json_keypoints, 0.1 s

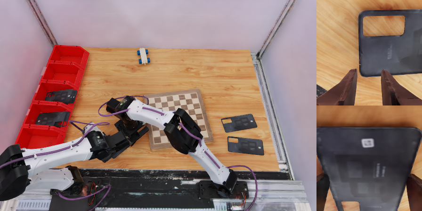R 220 112 13, 0 -2 -100, -73 -68 2, 76. L 140 178 51, 43 21 -88, 67 -72 15, 23. Camera -157 -26 992, 49 0 -87, 2 -100 1
{"right": {"points": [220.8, 115.0, 133.4, 255.3, 145.2, 12.5, 185.1, 79.7, 14.3]}, "left": {"points": [88.6, 152.5, 156.0, 154.7, 162.6, 54.0, 125.5, 193.9, 47.4]}}

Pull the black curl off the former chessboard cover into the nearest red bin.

{"right": {"points": [219.5, 110.0, 108.7, 251.4, 128.4, -13.9, 186.0, 67.6, -7.4]}, "left": {"points": [87.7, 153.6, 149.6, 153.7, 165.8, 47.8, 124.7, 197.5, 42.1]}}
